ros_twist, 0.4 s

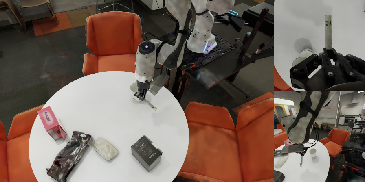R 596 157 163, -1 -3 -100, 93 36 -2, 17. Camera 1001 671 972, -38 -53 -76, -82 57 1

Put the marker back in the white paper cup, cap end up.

twist: {linear: {x: -0.027, y: -0.123, z: 0.089}, angular: {x: -0.61, y: -0.21, z: -0.18}}
gripper: {position: 0.000}
